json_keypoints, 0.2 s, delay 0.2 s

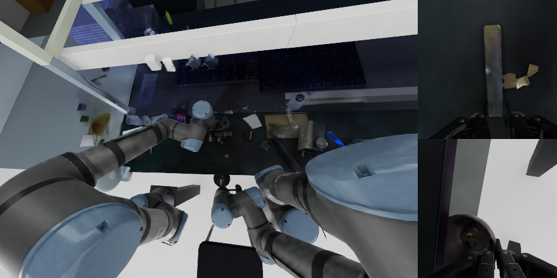R 95 -33 -36, 25 5 -97, -95 -20 -25, 5. L 393 30 14, 0 0 -100, -100 1 0, 23. Camera 153 -86 782, 26 17 -95, 5 -98 -17
{"right": {"points": [65.6, -39.4, 80.3, 107.2, -30.9, -32.6, 83.4, -36.0, -38.9]}, "left": {"points": [392.8, 30.2, 134.2, 371.3, 30.6, 14.2, 414.2, 30.4, 14.2]}}

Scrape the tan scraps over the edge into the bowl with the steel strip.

{"right": {"points": [65.5, -39.4, 80.4, 104.9, -31.4, -33.2, 85.7, -35.5, -38.3]}, "left": {"points": [343.0, 29.4, 134.3, 321.8, 29.8, 14.3, 364.3, 29.6, 14.3]}}
